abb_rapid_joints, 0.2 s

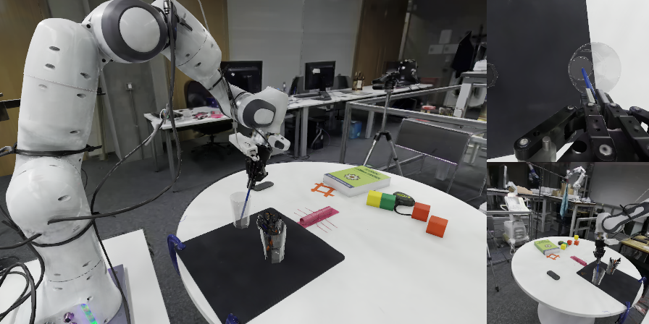R joints 7 20 6 -113 9 120 8, 530 160 165, -24 11 -96, 2 99 11, 7. Camera 131 -582 590, 42 83 -37, 89 -46 -2
MoveAbsJ [7.2,20.0,6.4,-112.8,8.8,120.1,8.5], vmax, fine, tool0;
g_MoveTo 7.4;

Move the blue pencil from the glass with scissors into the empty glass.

MoveAbsJ [7.2,20.1,6.3,-112.3,8.9,119.1,9.0], vmax, fine, tool0;
g_MoveTo 46.8;
